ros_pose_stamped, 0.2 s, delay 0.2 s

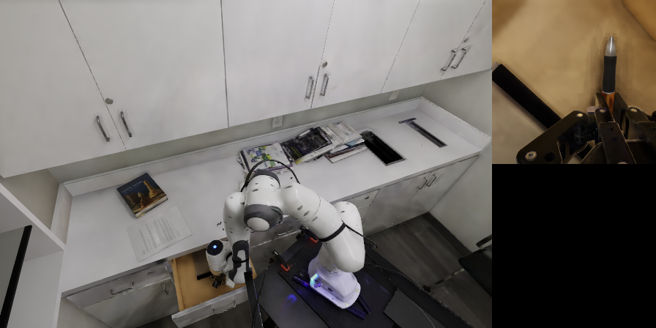R 337 329 -136, -4 0 -100, -41 91 1, 12. Camera -100 558 1185, 53 -47 -71, -67 -75 0
pose: {position: {x: 0.3375, y: 0.3290, z: -0.1361}, orientation: {x: 0.212, y: -0.977, z: -0.003, w: 0.019}}
gripper: {position: 0.0119}

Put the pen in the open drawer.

pose: {position: {x: 0.3501, y: 0.3367, z: -0.1370}, orientation: {x: 0.211, y: -0.977, z: -0.001, w: 0.002}}
gripper: {position: 0.0315}
